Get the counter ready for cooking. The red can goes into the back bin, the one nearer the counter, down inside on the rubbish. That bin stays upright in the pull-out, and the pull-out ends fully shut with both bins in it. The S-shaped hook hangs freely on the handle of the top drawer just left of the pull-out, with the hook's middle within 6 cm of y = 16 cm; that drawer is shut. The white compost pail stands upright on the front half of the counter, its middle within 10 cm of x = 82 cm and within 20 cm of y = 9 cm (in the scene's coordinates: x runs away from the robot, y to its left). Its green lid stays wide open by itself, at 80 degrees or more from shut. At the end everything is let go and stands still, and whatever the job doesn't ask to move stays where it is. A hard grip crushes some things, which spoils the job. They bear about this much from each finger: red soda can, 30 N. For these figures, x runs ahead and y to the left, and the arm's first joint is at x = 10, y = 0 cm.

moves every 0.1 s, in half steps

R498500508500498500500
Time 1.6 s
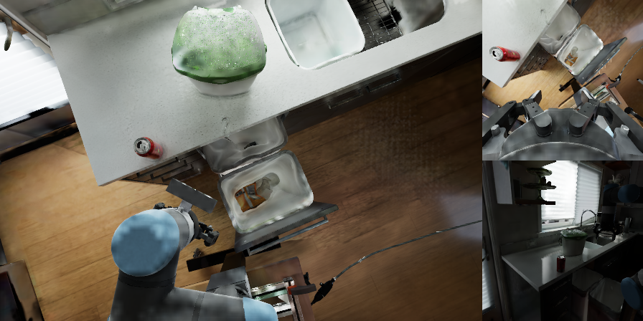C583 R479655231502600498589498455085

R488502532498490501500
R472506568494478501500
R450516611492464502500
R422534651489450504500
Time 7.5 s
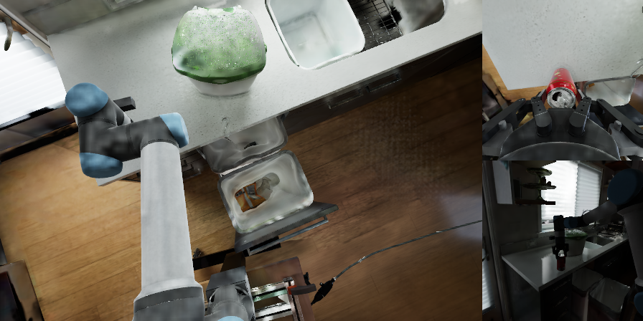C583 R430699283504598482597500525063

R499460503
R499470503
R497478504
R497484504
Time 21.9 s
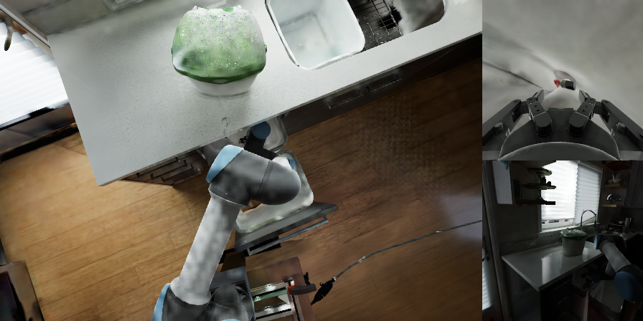C583 R520824317488599509592508539075

R494448515526502501500
R495446512525502500500
R499446510522502499500
R499446507521502500500
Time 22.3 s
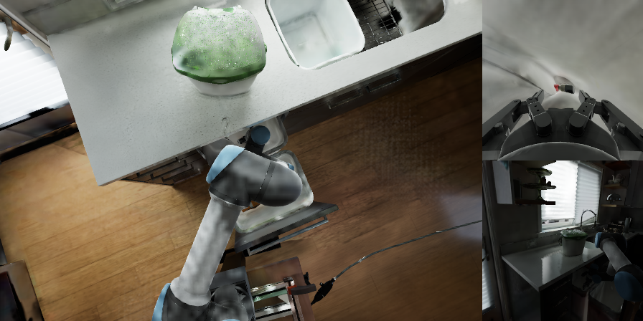C583 R519819318487597519592504539075

R501446506518502499500
R502444503516502500500
R504444503514500501500
R504446503514500501500
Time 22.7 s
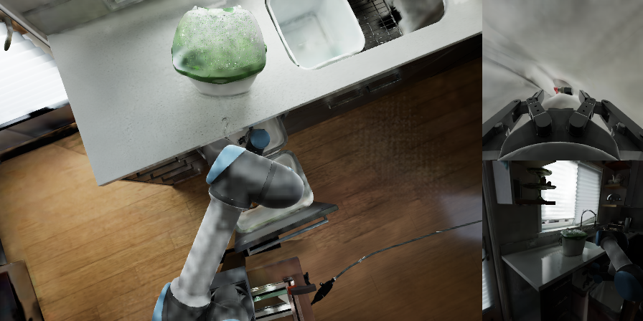C583 R518813318487596525592502539075

R505446502512500500500
R504448500512500500500
R506446499510500501500
R508446498508500502500
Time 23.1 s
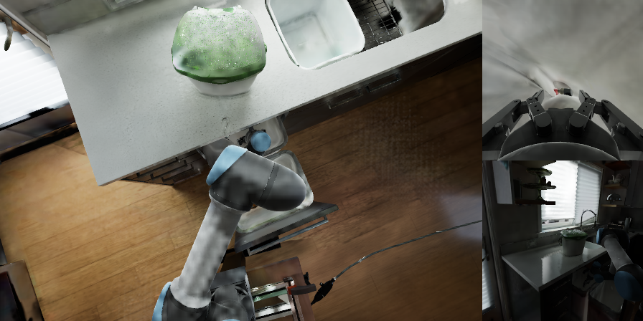C583 R518808318487595529592501539075

R508444498508500502500
R509444495508500502500
R509444495507500501500
R507448496507500501500
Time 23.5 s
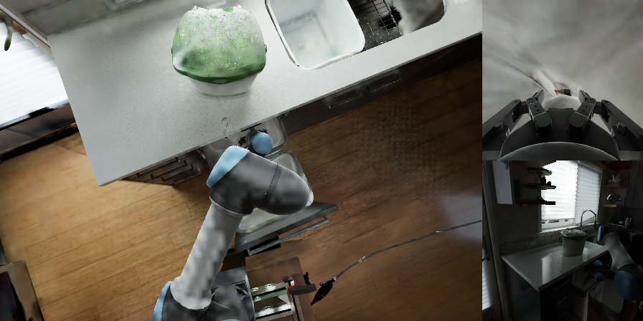C583 R518802317486594532592501539075

R508460498
R507472501
R506482503
R507488505
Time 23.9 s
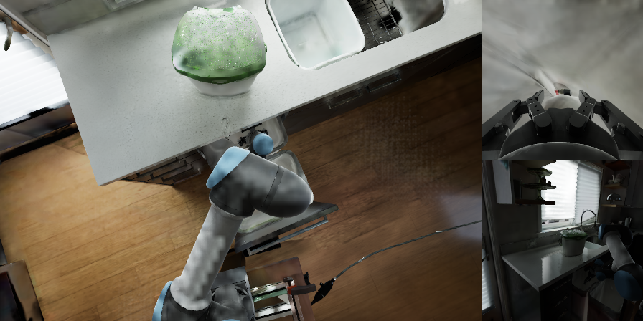C583 R519799316486593533592500539075

R506490506
R505492504
R504494503
R503498501
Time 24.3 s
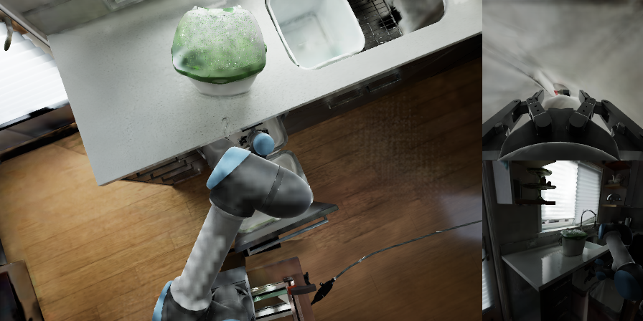C583 R519798317486593534592500539075

R501500502
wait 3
R509488492
R534450472502500503500
R566394438506500506500
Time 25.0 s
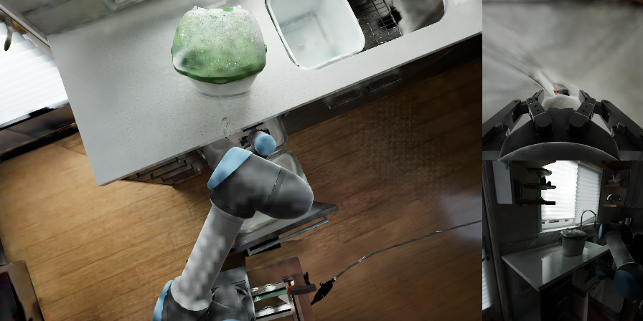C583 R521795316485593534592500539075

R595334396510500510500
R610286353516500512500
R587322373512500509500
R577308347517500509500
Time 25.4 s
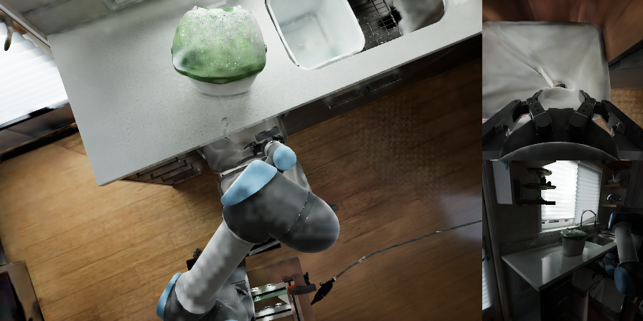C583 R533774302482590539592502539075

R559308332518500508500
R540350363516500507500
R525350356517500506500
R508370367518502504500
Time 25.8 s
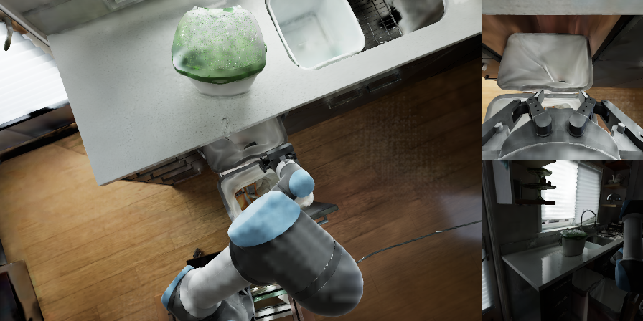C583 R539753285479587545592502540075

R501394387515502503500
R496426420510502501500
R495456450507500501500
R496478472
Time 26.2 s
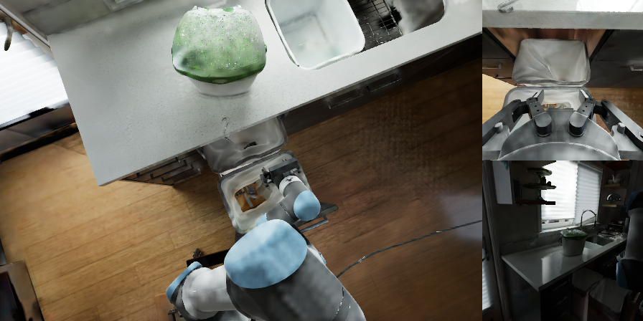C583 R539743274479584550592500539075

R497490486
R498496492
R498498497
hold
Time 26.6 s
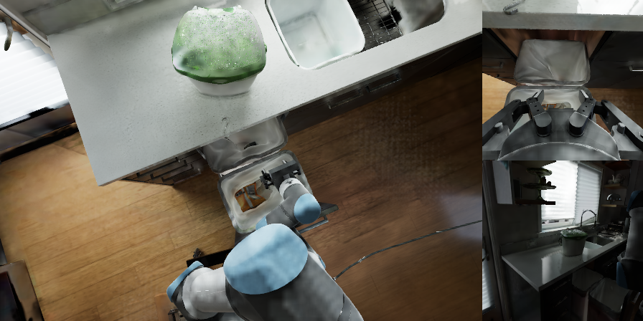C583 R539742273479584550592500539075

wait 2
R510500490497502499500
R539494464494502494500
R579484419489504488500
R616476368484506484500
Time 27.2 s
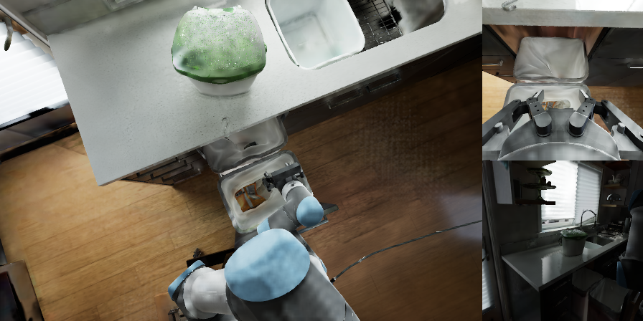C583 R543741269481585549592499539075

R641468313478506480500
R646462265472504479500
R609470306475504484500
R589470283473502488500
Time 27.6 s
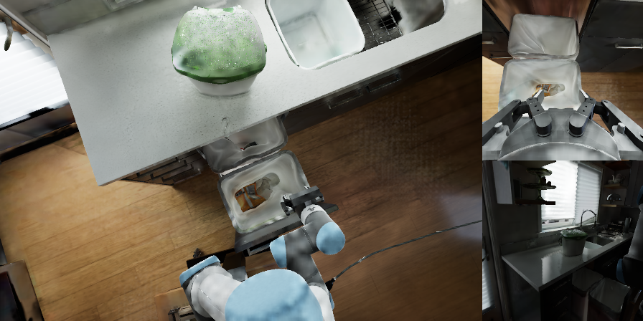C583 R560737245489591541593495537075

R564472271473500492500
R543474258472498495500
R519476264474496499500
R500482296478496501500
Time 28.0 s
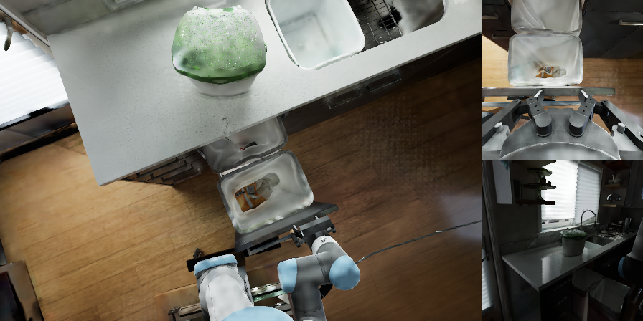C583 R567734217491595530593497538075

R489486346483496503500
R487492399488498502500
R490496441492498502500
R495498471
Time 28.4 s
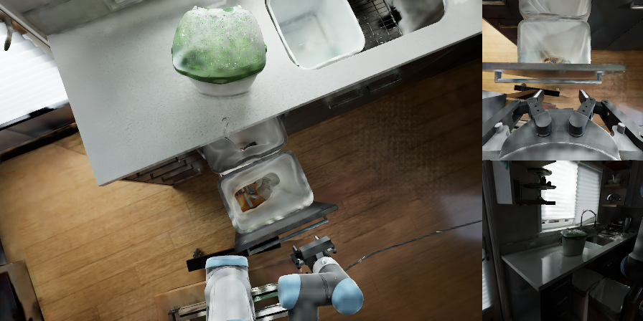C583 R565732203490596525592500539075

R498500485
R501500493
R500500496
hold
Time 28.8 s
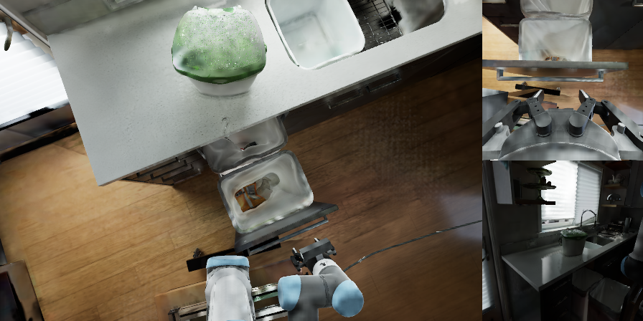C583 R565732201490597524592500539075

hold
hold
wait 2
R501512502500500500460
R501524502500500500460
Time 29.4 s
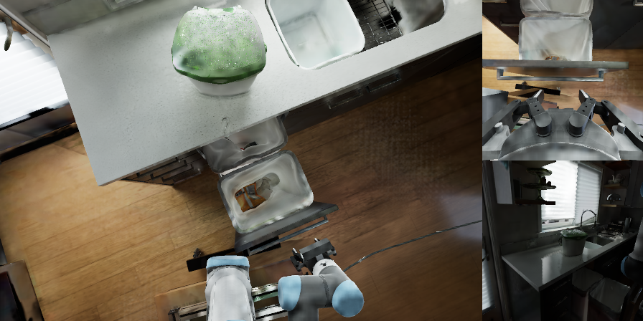C583 R565733201490597523592500539075

R499536503500500500460
R499544503
R497546504500500500460
R497548504500500500460
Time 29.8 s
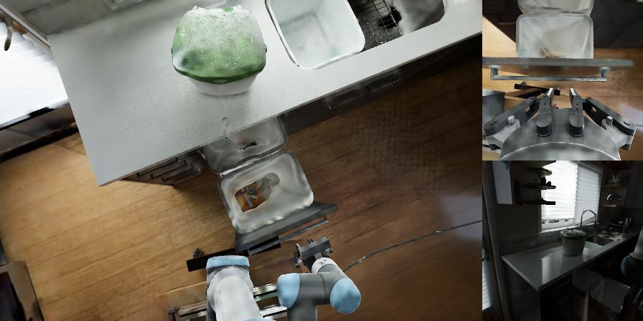C583 R565737201490597523592500539035

R496550505500500500465
R496550505500500500465
R496552505500500500477
R496550505501500502491
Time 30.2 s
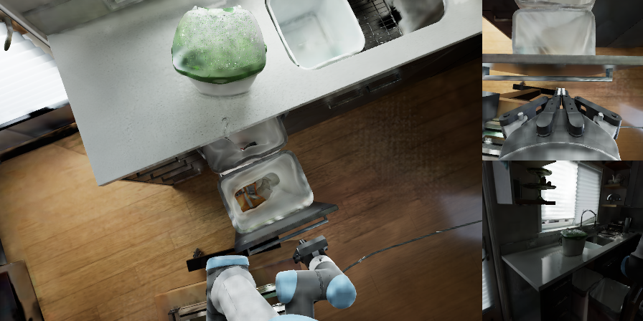C583 R565743202490597523592500539001

R496550505
R496550505
R497550506
R495548507
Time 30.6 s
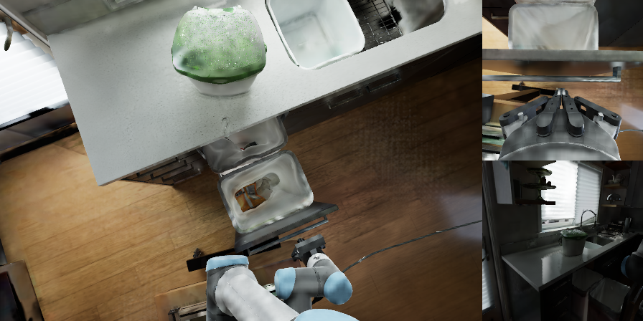C583 R565749202490597524592500539001

R493542516
R489534522
R489524525
R490514524503500501499
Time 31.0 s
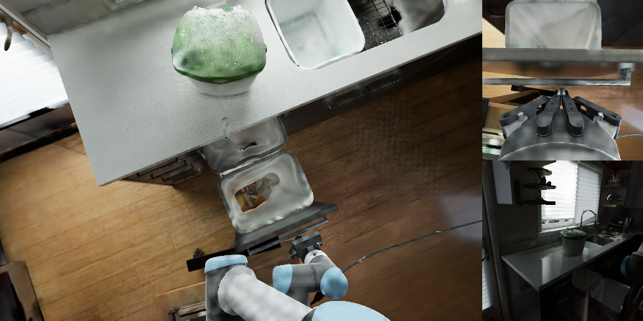C583 R564753204489597524592501539001

R492508523
R494504522
R494502522
R494502522
